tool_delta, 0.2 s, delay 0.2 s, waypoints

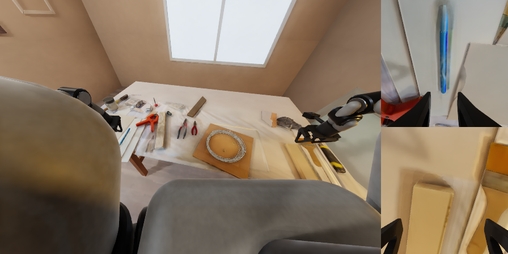R 574 424 320, 0 99 16, 100 0 -1, 77. L -380 418 382, 1 96 27, -100 0 5, 25. Base. Camera 502, 0 72 70, 100 -1 0

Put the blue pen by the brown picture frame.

R500501501499500500500 L503500500500501500501 B500500500
